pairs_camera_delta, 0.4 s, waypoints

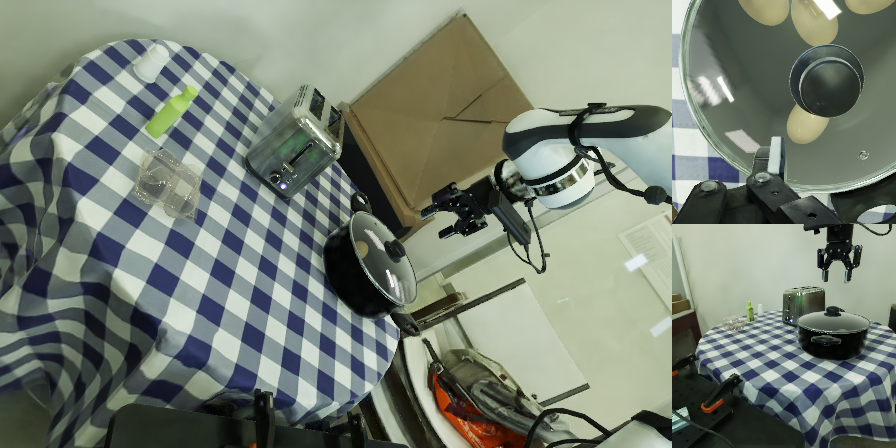R 211 5 934, -75 47 46, -66 -56 -50, 72. Camera 508, 73 -51 -45

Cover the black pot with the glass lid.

position x=+4 y=+5 z=-11 rotation rx=-2.4 ry=+0.3 rz=-1.5 grip=-1
